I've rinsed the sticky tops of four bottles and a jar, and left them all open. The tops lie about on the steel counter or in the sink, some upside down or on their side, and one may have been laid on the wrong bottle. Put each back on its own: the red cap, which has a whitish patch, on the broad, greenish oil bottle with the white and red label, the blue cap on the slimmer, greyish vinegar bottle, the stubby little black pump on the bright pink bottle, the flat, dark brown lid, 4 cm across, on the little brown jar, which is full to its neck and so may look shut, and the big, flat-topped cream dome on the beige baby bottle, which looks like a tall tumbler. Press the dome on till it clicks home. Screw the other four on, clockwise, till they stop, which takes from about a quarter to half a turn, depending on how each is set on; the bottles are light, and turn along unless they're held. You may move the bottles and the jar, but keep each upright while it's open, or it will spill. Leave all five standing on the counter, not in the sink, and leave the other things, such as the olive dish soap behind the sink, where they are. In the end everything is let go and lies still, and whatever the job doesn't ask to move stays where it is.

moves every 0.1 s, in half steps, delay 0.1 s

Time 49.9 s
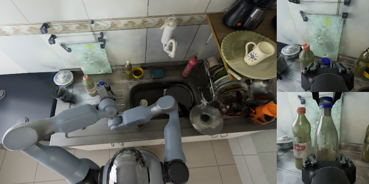C564 R437743377465526590593502536069e548698328 L438710375467553578592499540031e387640277

L502526498e510496507
L502520498e508492503
L500514496
L500514494
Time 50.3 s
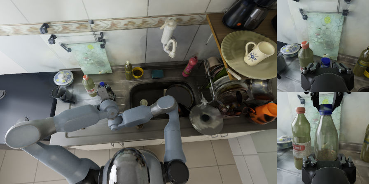C564 R437743377466527590594502535069e548698328 L438713376467553578592498540031e387640278

L500514494
L500514494
L500514494
L500514494
L500514494
L500514494
L500514494
L500514494
L500514494
L500514494
L500514494
L502514494498514500490
L502516496498528500490
L505516492496544500490
L507514490496556502490
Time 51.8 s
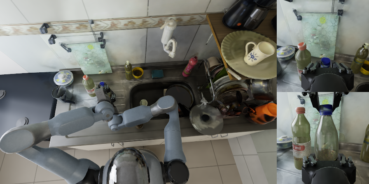C564 R437743377466526590594501535069e548698328 L439713376483552584598499521031e378646268

L507514488496562500490
L507512488498562500490
L507510490498558498490
L505508492496556498490
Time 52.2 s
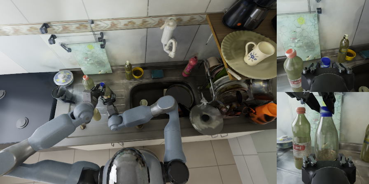C564 R437743377465527590594502535069e548698328 L441714375517552584598500481031e362661251

L503508492496554498490
L500508494498550498490
L500508494498550500490
L500508494496550500490
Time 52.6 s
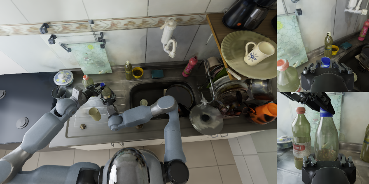C564 R437743377465526590593502535069e548698328 L443714373552553568579501439031e358670244

L500508496496552500490
L500510496496556500490
L498510496496558500490e532448579
L496510494496560500490
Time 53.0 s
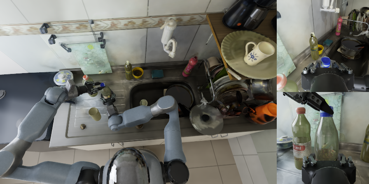C564 R437743377465526590594502535069e548698328 L444714371575553541548500412032e362665255

L496510494496560500490
L496510496498560502490
L496510500498544502490
L496510502498530500490
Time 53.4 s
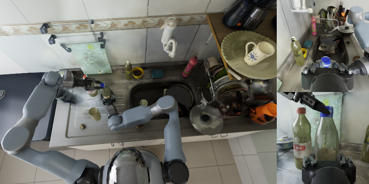C564 R436743377465526590593502536069e548698328 L444714369584553510512500401033e370660272

L496508502498514500490
L498508502
L500508500
L500508500
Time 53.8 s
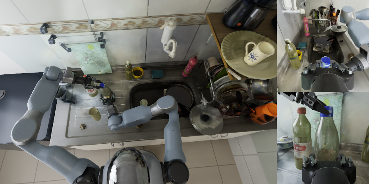C564 R436743377465526590593502536069e549698328 L444714369585553501502500400032e374660279

L500508500
L500508500
L498508500
L498508498
L498506498
L498506498
L498506498
L498506498
L498506498
R498502500500488500490 L498506498
R496502498500476500490 L498506498
R494502496500458498490 L498506498
R492502495500444498490 L500506496
R498500498500456500490 L502504496
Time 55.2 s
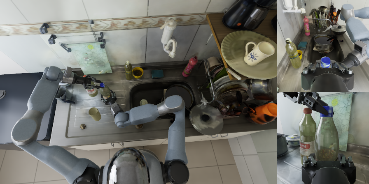C564 R434743376440526576579502562069e561694327 L443714370585553502503499400032e374660280

R504500500500474500490 L502504496
R502500502500488500490 L500504496
R504500506 L500504498
R504500506
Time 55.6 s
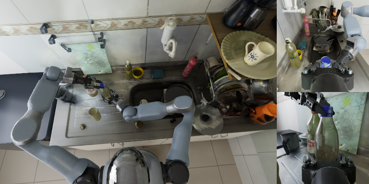C564 R433743375431526568571502571069e571692325 L443715370585553502502499400032e374660280

R504500506
R504500506
R504500506
R502500506
R502500506
R502500506
R502500504
R502500504
R502500504
R502500504
R502500504
R502500504
R502500504
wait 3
R502500504500502500532 L500502498500500500540
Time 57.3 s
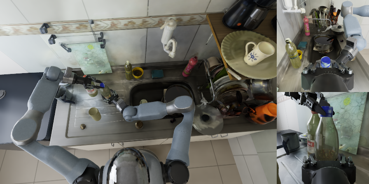C564 R433743375431526568570502571069e571692325 L443715370585553502502500400032e374661280

R502500502500502500532 L500502498500500500540
R498502496500500500525 L502496500500500500540
R495502490500498500508 L502490502502500498540
R497502492 L502490504502500498528
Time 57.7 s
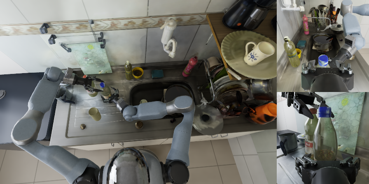C564 R434743377432526569572501570099e571692325 L443716369584554501502498400076e374661280

R497502492 L502492504500500498516
R498502494 L500496502
R498502498
hold
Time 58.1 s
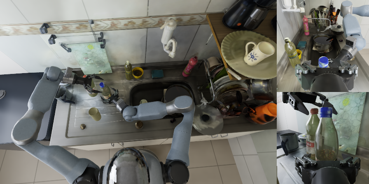C564 R434743375432526568571502570099e571691325 L443715369585553501502499400097e374661280

hold
R513496491498500498500 L500486500
R524492478 L500470500
R543476457496500496500 L498440496502496500500
R557470440492498493500 L495420488504494498500
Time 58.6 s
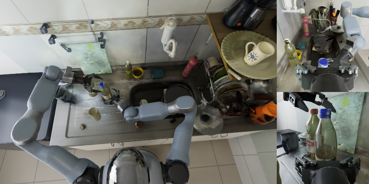C564 R438742373433528568572501570099e575690323 L443711369585553501502498400097e374660278

R568490451495492490500 L481434460505488492500
R575516468497486486500 L471462436501484490500
R599556491494484479500 L460516417499484492500
R610572506492484477500 L460550413498486496500
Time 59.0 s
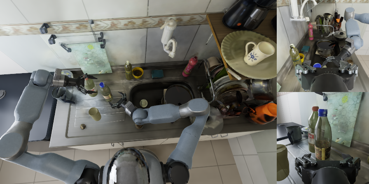C564 R452744364431537562566498575099e590684316 L438701361587549511513500401097e366661263

R622574511484494479500 L452570412494486498500
R626568505478502478500e577494436 L452566414496486498500
R624564501473506480500e567496439 L452568420498482498500
R620566501471510482500 L456568424500480498500
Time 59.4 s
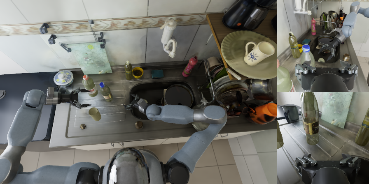C564 R477760365436556552562498578099e606681304 L426715344585548521526497403097e357679239

R620570509477512480500 L465576433502480496500
R617574513479514480500 L470582444504478496500
R613582515483512483500 L475592454506478496500
R613584521489512485500 L479598458506478494500e551588404
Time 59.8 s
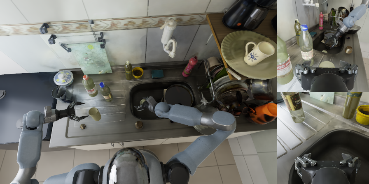C564 R503778366450574545569502573099e614681295 L415735331580546538544498410097e361715215

R593588515491510487500 L480600466504480494500e547550413
R570586509493506489500 L480596470502480496500
R534564507496504496500 L489568481502486498500
R512546503e495524508 L497542486500494498500
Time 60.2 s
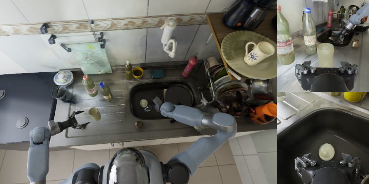C564 R517792368457579544572501569099e616684294 L411752327576543549555499417097e369726201

R500522500e500518504 L500518494e503492488
R500504502 L500508498e496488494
R500494504
R502496504
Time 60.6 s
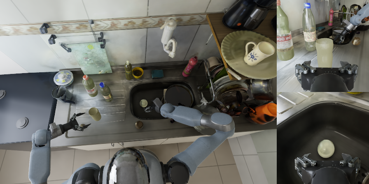C564 R518797368457579544573501569099e615686295 L411756325575542550556498417097e370727198

R500498504
R500498502
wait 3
R493514508500500500493 L513508509
R485528515500500500493 L525516518
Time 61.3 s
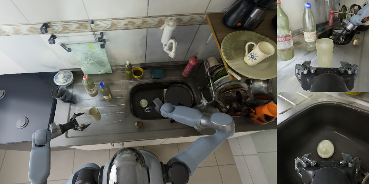C564 R518797368457579544573501569099e614687296 L411756326575543551557499418097e370727199

R476546524500500498495 L546524526
R472558532 L558526532
R474554530 L556524528
R480546527 L548520524
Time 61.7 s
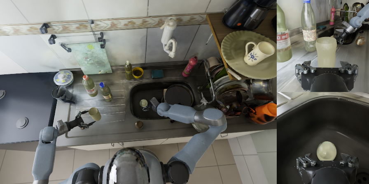C564 R512806373458579544572500569093e608691303 L419761332574543551557498418097e368726202

R487530519 L533512517
R493518512 L521506508
R498506506 L510500503
L506500498
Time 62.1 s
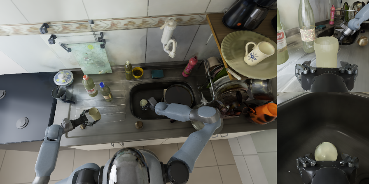C564 R510812377458579544573500569093e604694307 L424764335575543551557498418097e367726206

L506498500
L506498500
L504498498
L504500498
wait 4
R500500500500500500464 L500500500500500500460
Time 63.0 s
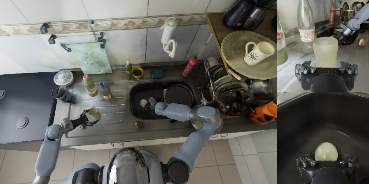C564 R510812376458579544573500569093e604695307 L425764335575542551557499418097e367726206

R500500500500500500464 L500500500500500500460
R500500500500500500474 L500500500500500500462
R500500500500500500486 L500500500500500500481
R500500500500500500486 L500500500500500500485
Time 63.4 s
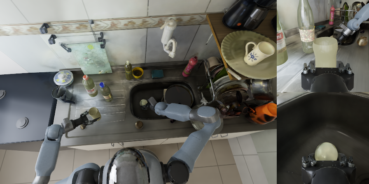C564 R510812376458579544573500569073e604694307 L425764335575542551557499418065e367726206

R500500500500500500486 L500500500500500500486
L500500500500500500486
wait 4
R500490500
R500478500
R496446496498498500490
R491422489496496500490
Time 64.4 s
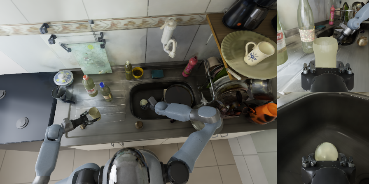C564 R510809376458580543573501569073e604692306 L425764335575542551557499418065e367726206

R474392474494488500490
R463378457488484499490
R449368452490482501490
R444370450492480501490
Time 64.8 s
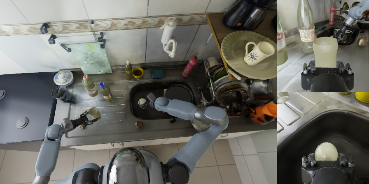C564 R505789369456583534567506574073e607681303 L425764335575542551557499418065e367726206

R434382441496478502490e484420495
R424388444500478504490e474416498
R418402438504476504490
R414410437506474504490
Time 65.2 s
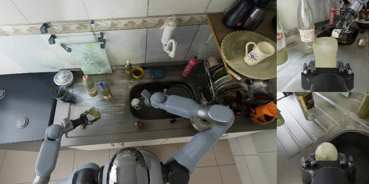C564 R489763356449583523553509584073e603665302 L425764335575542551557499418065e367726206

R401416434510472505490e453432511
R394422438512472507490e439424513
R397432434512474503490
R397438436512478501490
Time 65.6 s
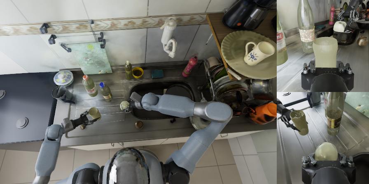C564 R467747343442579518536506593073e592653304 L425764335575542551557499418065e367726206

R391436430510482499490
R395440426506484496490e400418500
R404458445504488498490e396424496
R418478476506494498490
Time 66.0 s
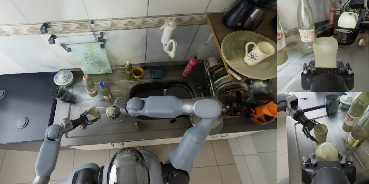C564 R448737329440579514526502596073e578643307 L425764335575542551557499418065e367726206

R444498498
R461502507
R485504511e476490500
R496500504e488488495
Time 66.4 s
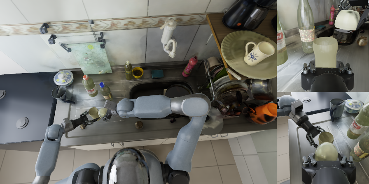C564 R436736327440579514524501597073e566639308 L425764335575542551557499418065e367726206

R504500504
R502502504
R502502502
R504500502
R502500502
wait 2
R486502505
R471502508
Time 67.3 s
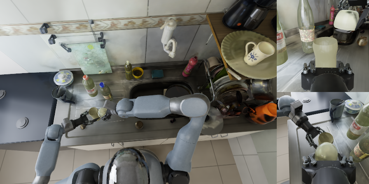C564 R436736328441579515525500597073e562638308 L425764335575542551557499418065e367726206

R447504514
R428502519
R422502520
R424500520
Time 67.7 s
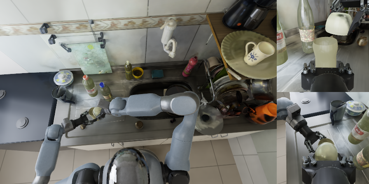C564 R425737330441579515524500597073e554639311 L425764335575542551557499418065e367726206

R447506516
R465512509
R484518505
R494522502
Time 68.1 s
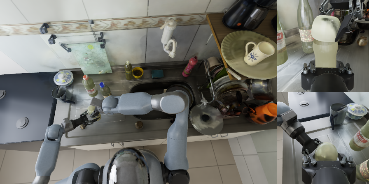C564 R416739333440579515525500597073e545642313 L425764335575542551557499418065e367726206

R500518498e503524516
R500512498e507524515
R500504496
R500500496
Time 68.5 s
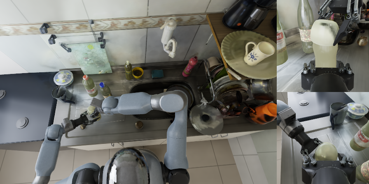C564 R415741334440579515525500597073e545645315 L425764335575543551557499418065e367726206

R502500498
hold
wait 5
R500502498498500498518
R500502498500500498518
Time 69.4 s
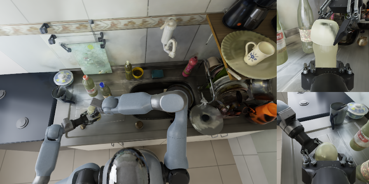C564 R416741333441579515525500597074e545645315 L425764335575542551556499418065e367726206

R498500500500500500514
hold
hold
hold
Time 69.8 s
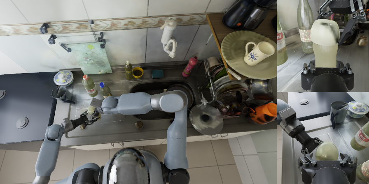C564 R416741333441579515525500597089e545644315 L425764335575542551556499417065e367726206

hold
R500484500
R500470500
R498434500502500504500
R498412500501500508500
R500406500502504524500
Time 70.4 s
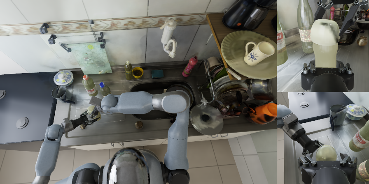C564 R416733333440579515525501597089e548642313 L425764335575542551556499417065e367726206

R504414496505506538500
R511470491509506535500
R505518484512506531500
R505540482506504521500
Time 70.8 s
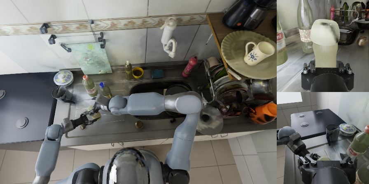C564 R416719335422557525530500595089e560644313 L425764335575542551556499417065e367726206

R507534486501502510500e516544523
R502512494e509528515
R498504494
R496496496
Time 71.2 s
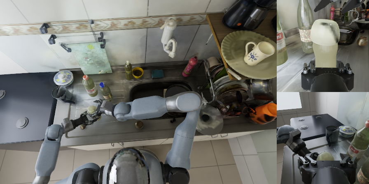C564 R417724334420554526531501595089e563650316 L425764335575542551556499417065e367726206

hold
hold
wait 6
R500500500500500500460
R500500500500500500460
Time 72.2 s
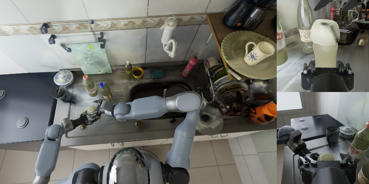C564 R417723333420554526531501595084e563650316 L425764335575542551556499417065e367726206

R500500500500500500460
R500500500500500500460
R500500500500500500461
R500500500500500500474
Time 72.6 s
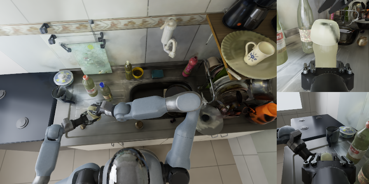C564 R417723333420554526531501595027e563650316 L425764335575542551556499417065e367726206

R500500500500500500489
hold
hold
hold
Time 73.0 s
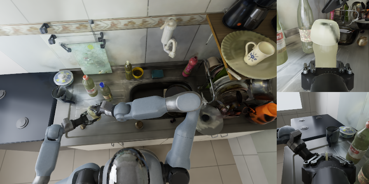C564 R417723333420554526531501595008e563650316 L425764335575542551556499417065e367726206

hold
R500510500
R500520500
R502524500
R504520500e505524512
R504518500e507528513
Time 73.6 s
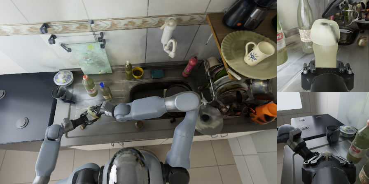C564 R416727333420553526531501595008e562652318 L425764335575542551556499417065e367726206

R502516498
R506520496
R508526495
R511530493
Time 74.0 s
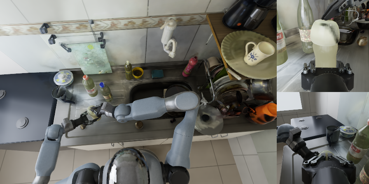C564 R416727333419552527531501595008e563656319 L425764335575542551556499418065e367726206

R513536491e507528511
R513536491e507530511
R513534491496500496500
R511530489496500496500
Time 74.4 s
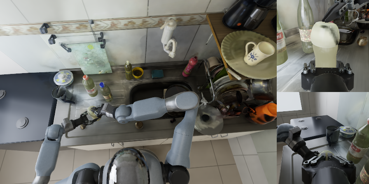C564 R416728333418551527532500595008e564659320 L425764335575543551557498418065e367726206

R511530489496500494500
R508516495496498494500
R504500500496498494500
R504486502496498494500
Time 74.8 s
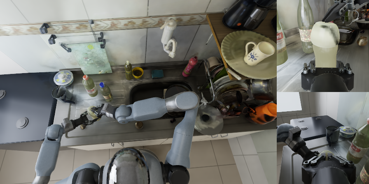C564 R416728333419552526532501595007e564659320 L425764335575542551556499417065e367726206

R502472504
R500470506e510502499
R499474508e510508501
R502490504
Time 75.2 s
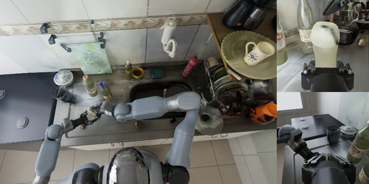C564 R417724333419554525531501595007e565657319 L425764335575542551556499417065e367726206

R502496504
R502500504
R502500504
R502500504
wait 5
R500500500500500500540 L500500500500500500534
